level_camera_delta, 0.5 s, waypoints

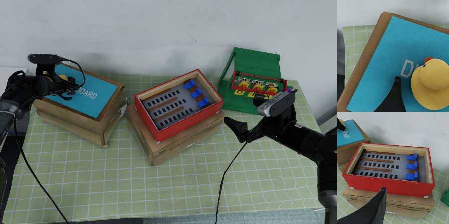R 244 505 309, -51 50 70, 81 0 59, 100. L -298 647 468, -1 79 61, 100 0 0, 66. Camera 849, 8 86 51, 100 -9 0

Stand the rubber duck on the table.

R500500500500500500501 L499495501501500500470
